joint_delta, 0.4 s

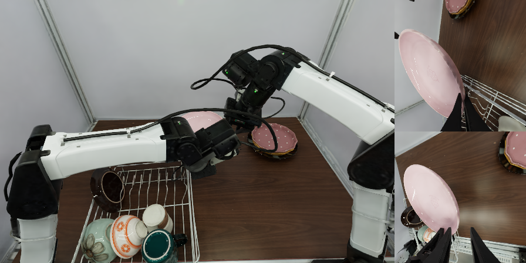R joints 45 111 126 -81 1 54, 308 -95 275, 30 26 -92, -12 -94 -31, 30. L joints -71 114 107 -58 -38 17, 251 -5 211, 68 -11 -72, -72 -23 -65, 4. Camera -170 11 657, 77 0 -63, -1 -100 -1

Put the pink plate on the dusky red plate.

R501483416587497507501 L500500500500500500496
